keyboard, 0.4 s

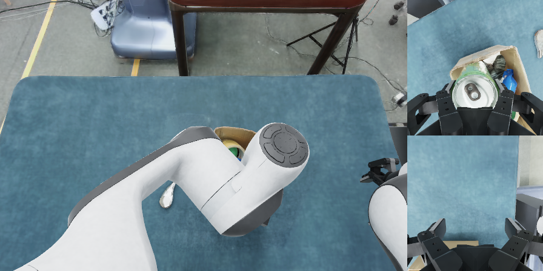R 363 572 88, 1 100 -1, -4 -1 -100, 85. L 110 652 119, 0 100 -2, -91 1 43, 54. Camera 863, 0 92 39, 100 0 0

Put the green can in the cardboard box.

L> f3 x40
